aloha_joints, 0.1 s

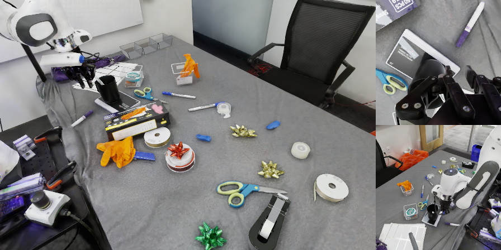R joints -17 0 43 -159 5 164 -32, 367 179 137, 6 5 -100, -79 62 -1, 30. Camera 269 -722 611, 40 62 -67, 81 -58 -6
[-0.295, 0.005, 0.746, -2.767, 0.079, 2.855, -0.554, 0.34]

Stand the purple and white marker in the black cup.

[-0.289, 0.089, 0.720, -2.691, -0.178, 2.698, -0.083, 0.34]
